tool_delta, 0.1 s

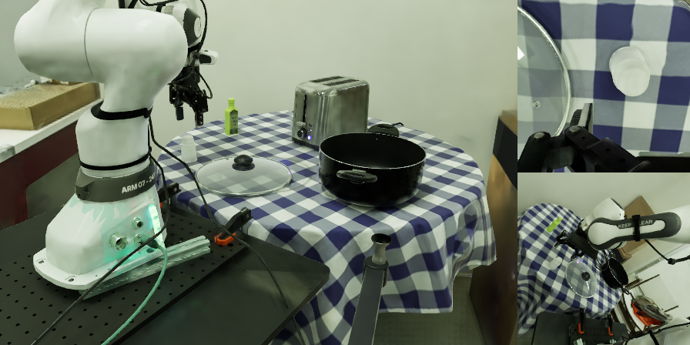R -191 370 1204, 1 100 1, -69 0 73, 83. Camera 471, 0 39 92, 100 0 0

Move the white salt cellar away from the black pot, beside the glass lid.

R512493464500502498499
